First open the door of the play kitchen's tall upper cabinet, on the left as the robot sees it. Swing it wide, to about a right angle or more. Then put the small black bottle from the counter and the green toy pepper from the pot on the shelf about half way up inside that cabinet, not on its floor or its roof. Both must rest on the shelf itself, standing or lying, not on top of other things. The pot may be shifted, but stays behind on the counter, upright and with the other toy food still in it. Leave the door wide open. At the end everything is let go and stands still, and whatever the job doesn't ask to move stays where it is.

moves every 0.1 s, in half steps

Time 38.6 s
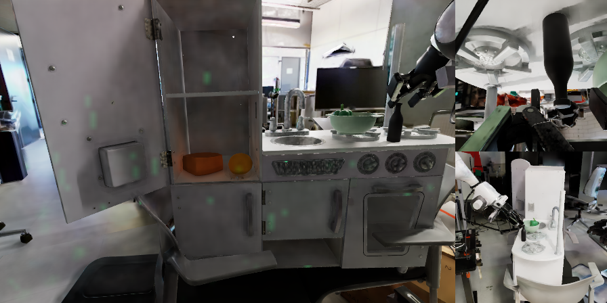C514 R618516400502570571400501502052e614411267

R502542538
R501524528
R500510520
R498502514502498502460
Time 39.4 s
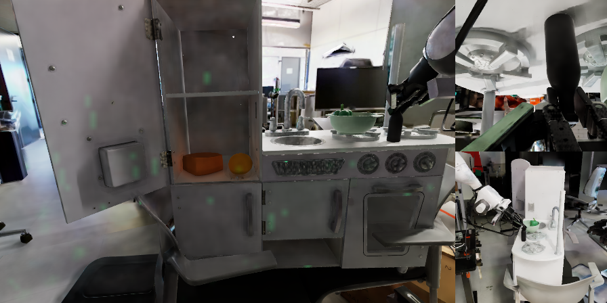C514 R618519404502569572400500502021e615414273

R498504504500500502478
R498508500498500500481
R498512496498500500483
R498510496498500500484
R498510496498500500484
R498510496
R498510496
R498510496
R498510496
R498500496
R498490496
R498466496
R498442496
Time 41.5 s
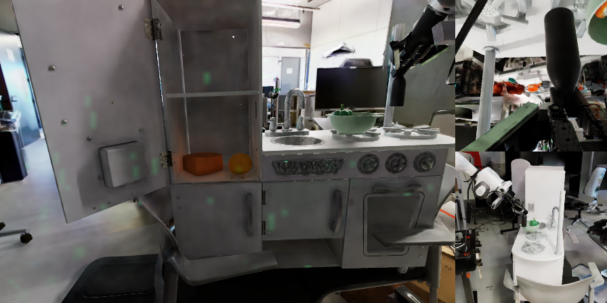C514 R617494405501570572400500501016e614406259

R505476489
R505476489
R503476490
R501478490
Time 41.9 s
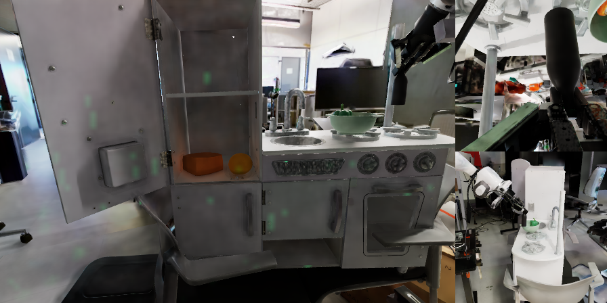C514 R618493405502570572400500502016e614406258

R499484490
R499492492
R499500494
R500504498
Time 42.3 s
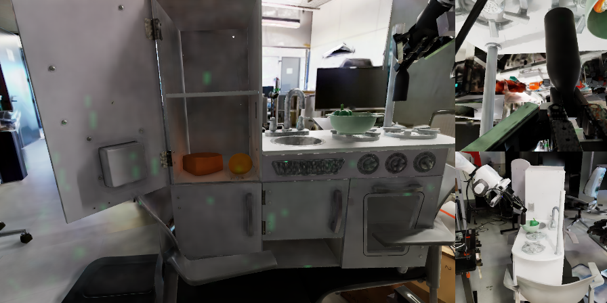C514 R618490404501570572400500502016e614405256

R500504500
hold
hold
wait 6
R472492495500494500490
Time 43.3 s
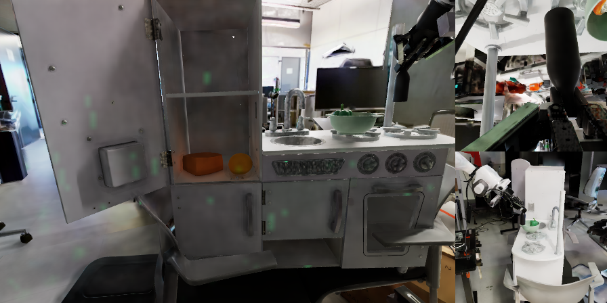C514 R618491404501570572400500502015e614405256

R445486484498490500490
R434482479498488498490
R423478469496486498490
R420476461496484498490
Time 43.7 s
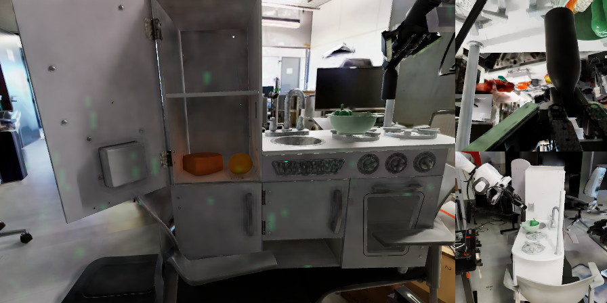C514 R608488403497570572400500496015e613404254

R420476457494486497490
R419476453494484497490
R417476452494484497490
R417478452494484497490
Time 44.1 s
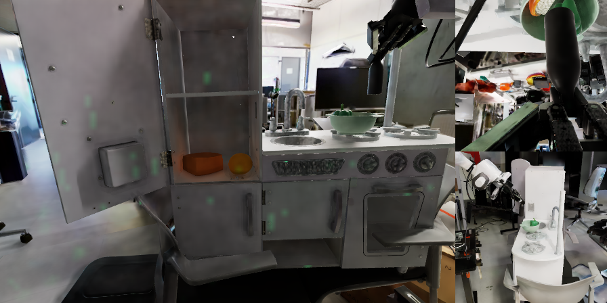C514 R595484398492571570401500489015e612402249

R417478454494484497490
R414480456494484497490
R416480458496486498490
R416482458496486498490
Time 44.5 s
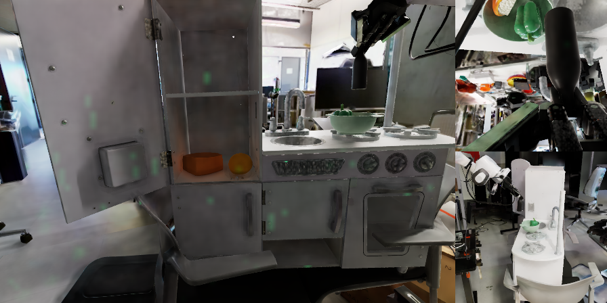C514 R581481393486572568402499481015e611401245

R416484460496486498490
R418486463496486496490
R415486464496486496490
R415488466496486496490
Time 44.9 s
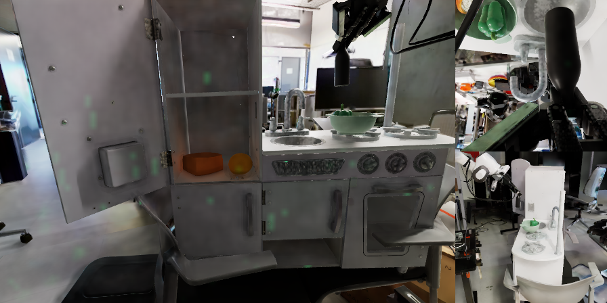C514 R567479388481573566404499473015e609401242

R417486469496486498490
R414486474498486498490
R412486478498488498490
R411486482498488498490
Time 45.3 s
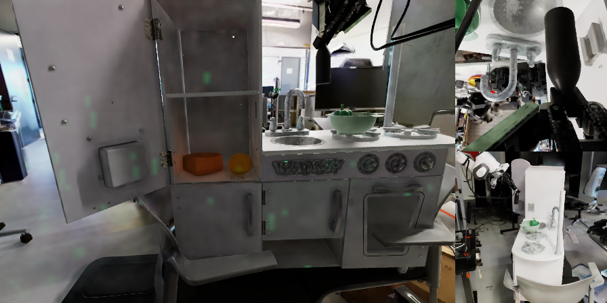C514 R553477384476573564406499466015e608401241

R409488486498488498490
R409492490498488496490
R408494494498488496490
R406500497500488498490
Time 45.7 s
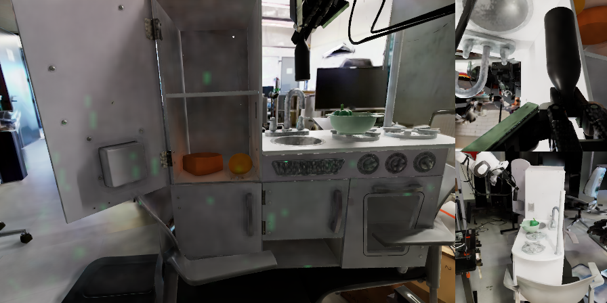C514 R539476379472573562409499460015e606401241

R403502501500488498490
R405504503500488498490
R403504505500488498490
R401504507500488498490
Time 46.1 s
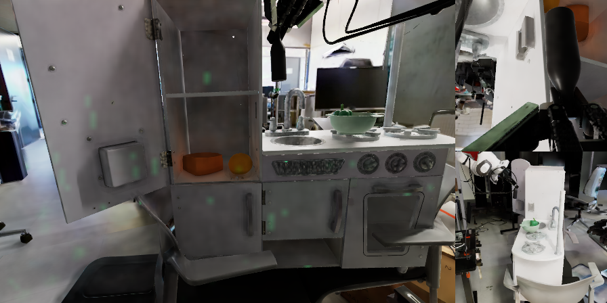C514 R525475377468573560411499453015e603402244

R401504507500488498490
R398504509500488498490
R398504513500490498490
R400504515500490498490
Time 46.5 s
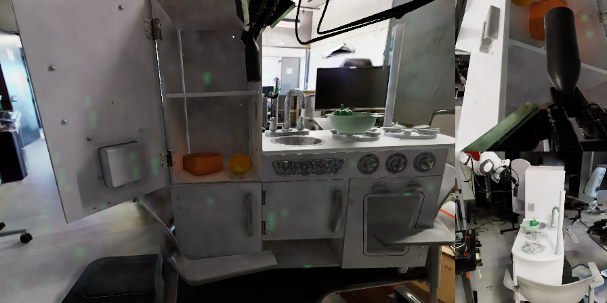C514 R511475375464573558415499448015e600403248

R399504525502494498490
R398504533
R399504539504498500490
R407506558506504503490
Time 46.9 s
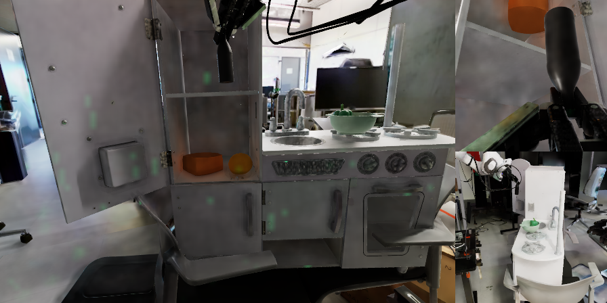C514 R497475375462572558416499445015e594406254

R415506575506508503490
R422508586508512501490
R431508599508516501490
R436508608510520503490
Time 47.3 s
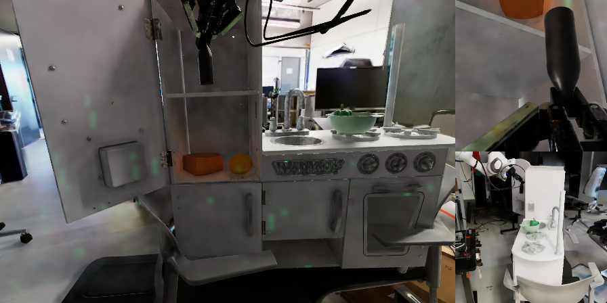C514 R487475384464570562413499450015e587412261

R444506608510520503490
R458506588510516501490
R463508580508512501490
R470506571508510499490
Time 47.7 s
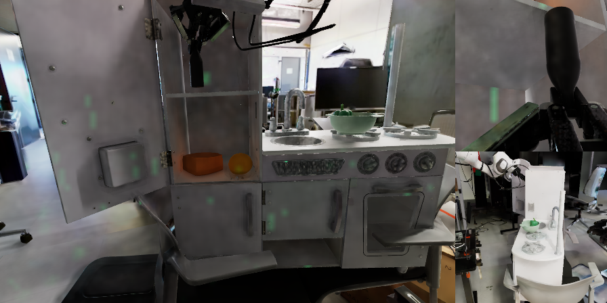C514 R481476394467567566410499456015e580419268

R475504562506508499490
R477506558506506499490
R480508552504504498490
R483508548
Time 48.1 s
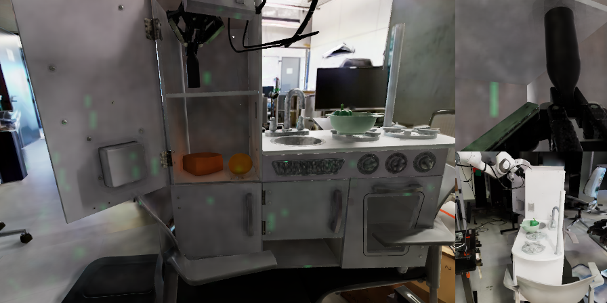C514 R478476400468566568409499458015e576424271

R487510543
R490514533
R495518526
R500522520
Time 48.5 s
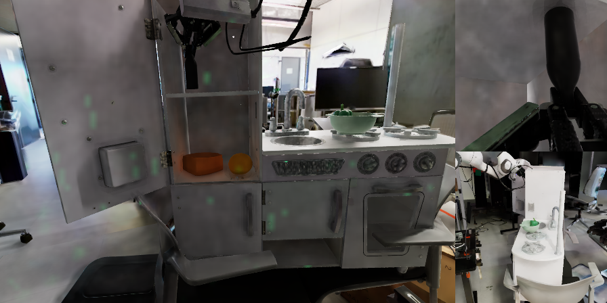C514 R477477402468566568409499458015e575426273

R500524516
R502520516
R500516514
R500512514
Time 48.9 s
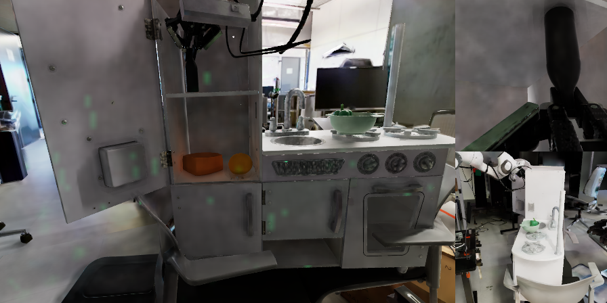C514 R477478402468566568409499458015e575427274

R500510514
R500510514
R500510514
R500508514
R499506512
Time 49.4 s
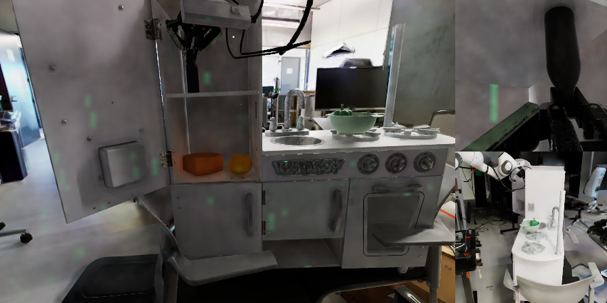C514 R477479403469566568409500459015e574427274

R499506508
R499506506
R500506502
R500506500
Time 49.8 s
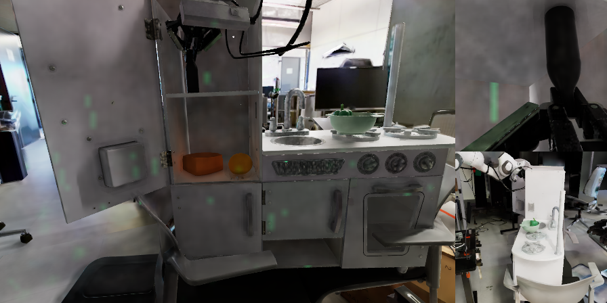C514 R477479404469565569409500459015e574428275

R500506500
R502506498
R502506498
R502506498
R502506498
R502506498
R502506498
R502506498
R502506496498500500530
R502506496498500498530
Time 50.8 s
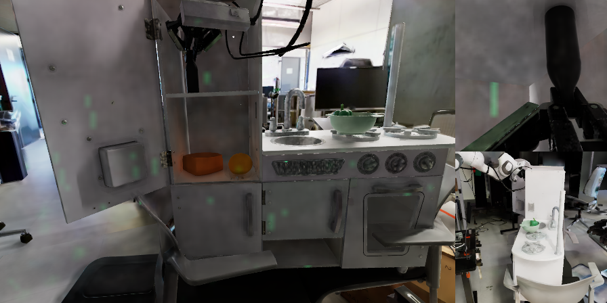C514 R477479404469565569409500459019e574428275

R502506496498500498530
R500496496498500500521
R497474494500500500511
R499460494
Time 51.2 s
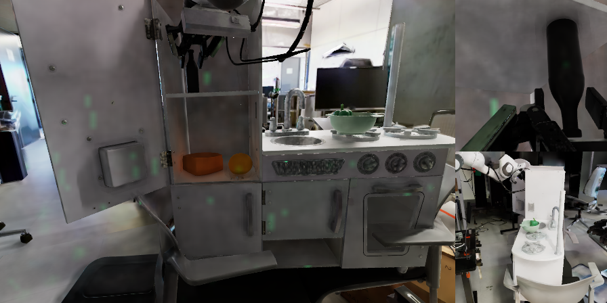C514 R477482404469566568409500459045e574429275

R506458481
R514458467500498500500
R526462445498494498500
R539466422496490498500
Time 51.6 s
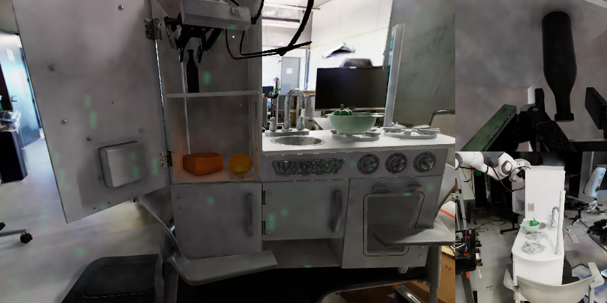C514 R477479402468566568409499458045e575426273

R548460411496488496500
R557452406496486496500
R561442406496484496515
R563436408496484496515
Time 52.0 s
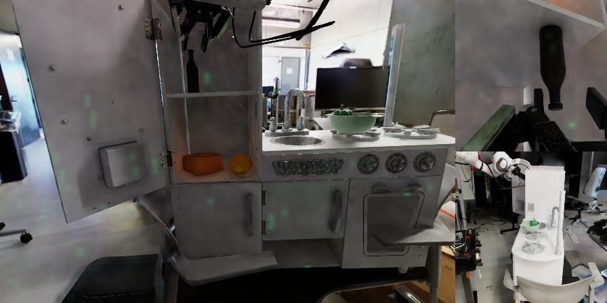C514 R482473392466568565412500453051e582417267

R562434410494484497513
R560436412494484497500
R548454433496488498500
R538472452498492496500
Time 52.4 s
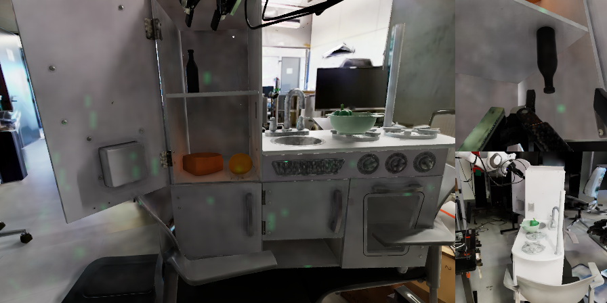C514 R488465383462569562415499448060e590410259

R526488469498496496500
R516496480
R514496485
R513492489
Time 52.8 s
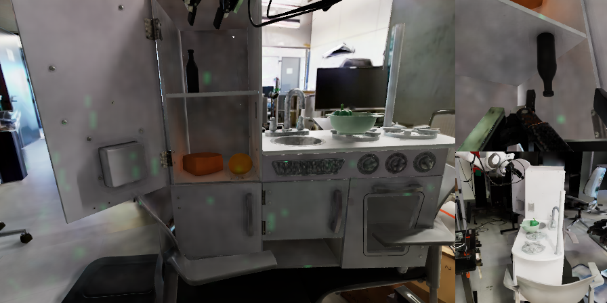C514 R489465381462570561415500447060e591408257

R511488491
R509490493
R507494495
R504500498
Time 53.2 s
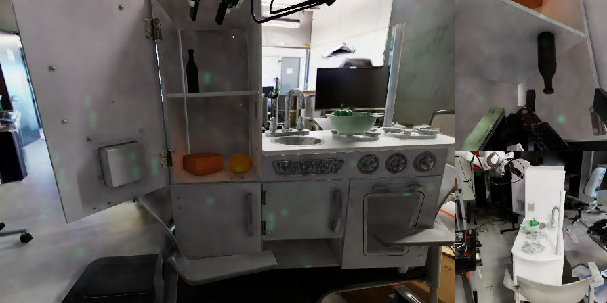C514 R491464379462570561416500446060e592408256

hold
R500502502
R498502504
R498500504
R498500504
R498500504
R498500504
R498500504
R498500504
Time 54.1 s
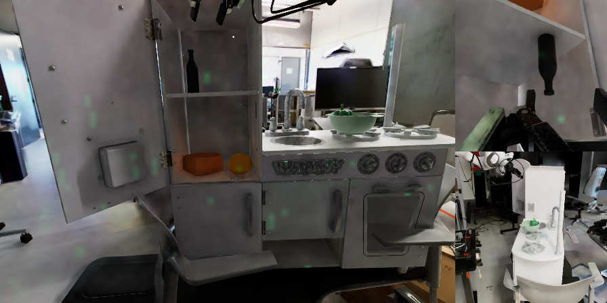C514 R491464379462570560416500446060e592407255

R518508504500500500466
R538516502498502500466
R562526501498504500469
R583532495498506500479
